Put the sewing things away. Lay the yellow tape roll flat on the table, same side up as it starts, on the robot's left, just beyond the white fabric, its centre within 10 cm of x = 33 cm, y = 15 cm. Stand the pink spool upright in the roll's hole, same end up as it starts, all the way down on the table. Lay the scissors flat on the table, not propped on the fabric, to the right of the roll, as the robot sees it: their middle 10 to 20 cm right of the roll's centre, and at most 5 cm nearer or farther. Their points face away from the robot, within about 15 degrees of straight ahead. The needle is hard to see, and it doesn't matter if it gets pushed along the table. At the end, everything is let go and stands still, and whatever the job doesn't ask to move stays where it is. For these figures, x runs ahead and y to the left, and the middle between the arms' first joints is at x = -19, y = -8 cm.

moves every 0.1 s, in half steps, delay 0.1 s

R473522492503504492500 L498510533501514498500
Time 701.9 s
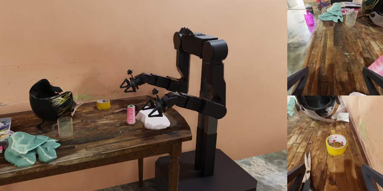C520 R461669742414538466463501593099e566678794 L501667637413537468466499594099e614678668

R446544484505506487500 L496520563500526496500
R423558472506508483500 L496530586499534491500
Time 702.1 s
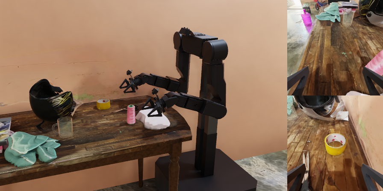C520 R456672742415542469465500594099e562678792 L500669644411538477474498597099e615677668

R425568466508508479500 L493530589497538490500
R443562468504504482500 L486528584496538492500
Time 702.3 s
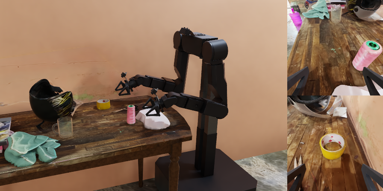C520 R448677739416547473469500595099e555677788 L499671653409540489487499599099e616677666

R458552476503502486500 L481532580499536491500
R479532488503502491500 L476532559498520493500
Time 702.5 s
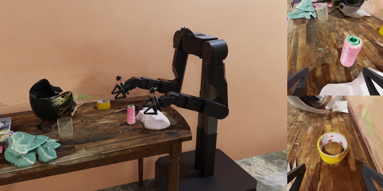C520 R444682738418552474470500595099e551677785 L498674663409542501501499600099e616677665

R493514491 L472520541497506497500
R502504490 L482510521
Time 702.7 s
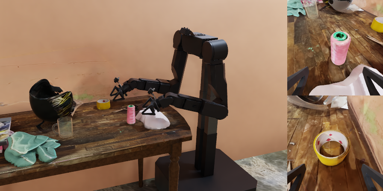C520 R443683737419553475470500596099e549677784 L496676666410544502503501600099e614677665

R502504490 L490502515
R502504490 L496500500
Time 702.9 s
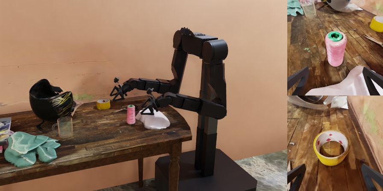C520 R443683737419553475470500596099e549677784 L495676668410544504504500600099e613677666

R501504492 L494500498
R500502494 L494500498
